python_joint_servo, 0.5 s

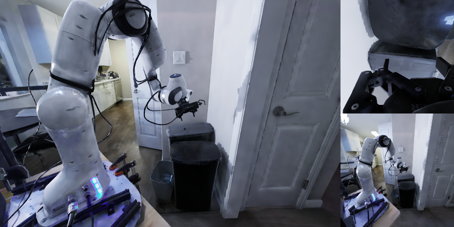R joints -12 24 11 -128 -4 179 -46, 656 0 162, 45 5 -89, -67 68 -30, 88. Camera -63 -498 504, 69 65 -33, 68 -73 -2
arm.servo_j([-0.215, 0.418, 0.196, -2.241, -0.066, 3.123, -0.810])
arm.gripper.move(0.088)

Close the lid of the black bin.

arm.servo_j([-0.227, 0.399, 0.205, -2.264, -0.065, 3.132, -0.813])
